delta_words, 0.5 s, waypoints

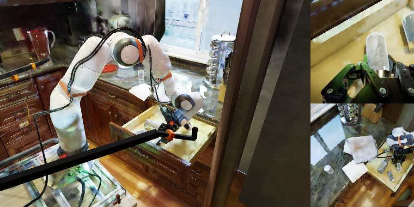R 10 764 877, -66 73 -18, -26 0 97, 42. Camera 639, 0 51 86, 100 0 0

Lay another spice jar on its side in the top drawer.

R left 1 up 2 near 1 open 17
